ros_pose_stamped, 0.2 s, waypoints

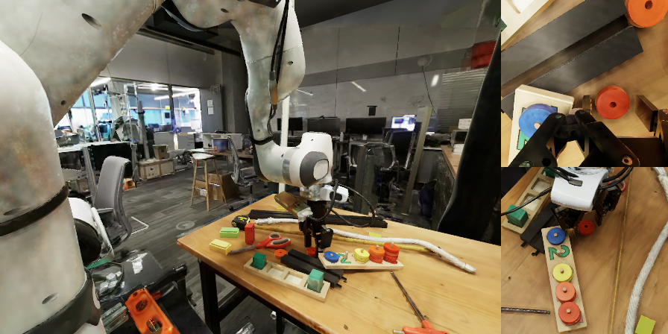R 576 31 15, -1 0 -100, 36 93 -1, 49. Camera 62 -303 398, 63 75 -21, 76 -65 -3
pose: {position: {x: 0.5763, y: 0.0306, z: 0.0154}, orientation: {x: -0.183, y: -0.983, z: 0.002, w: 0.003}}
gripper: {position: 0.0486}

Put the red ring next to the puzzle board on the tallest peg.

pose: {position: {x: 0.5767, y: 0.0305, z: 0.0151}, orientation: {x: -0.183, y: -0.983, z: 0.002, w: 0.001}}
gripper: {position: 0.0043}
